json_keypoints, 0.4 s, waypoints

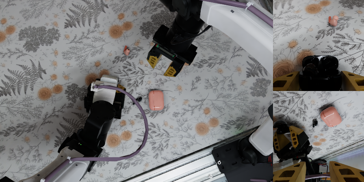R 279 -133 155, -27 42 -87, -80 -60 -4, 29. L 311 4 28, 74 -42 -53, -50 -86 -1, 49. Camera 133 -6 762, 18 -8 -98, -36 -93 1
{"right": {"points": [310.9, -183.2, 259.3, 298.4, -118.2, 156.4, 259.4, -147.2, 154.2]}, "left": {"points": [222.9, 54.8, 92.2, 293.9, -25.3, 27.9, 328.6, 34.2, 28.9]}}

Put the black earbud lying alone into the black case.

{"right": {"points": [295.9, -189.3, 238.8, 272.9, -106.4, 151.6, 228.8, -128.0, 156.7]}, "left": {"points": [223.1, 57.5, 87.1, 294.1, -20.4, 21.6, 326.0, 34.4, 21.8]}}
